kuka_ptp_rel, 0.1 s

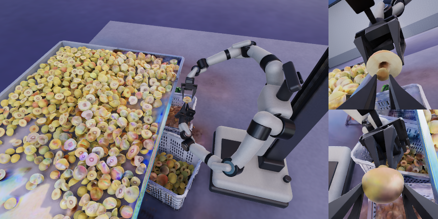R joints -65 63 -70 -94 49 -6 -63, 437 -122 506, -4 82 -57, 100 4 -2, 51. L joints -20 27 -44 -86 28 -44 -45, 440 -82 492, 4 -96 28, -91 -15 -38, 16. Camera 381 799 1399, 15 -66 -74, -97 -22 1

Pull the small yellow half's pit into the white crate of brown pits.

R: PTP_REL {A1 -0.26, A2 1.16, A3 -0.33, A4 -0.51, A5 -0.96, A6 -0.65, A7 0.37}
R: GRIP(48.2)
L: PTP_REL {A1 -1.62, A2 2.11, A3 -1.60, A4 -2.29, A5 -2.64, A6 4.06, A7 3.36}
L: GRIP(12.6)
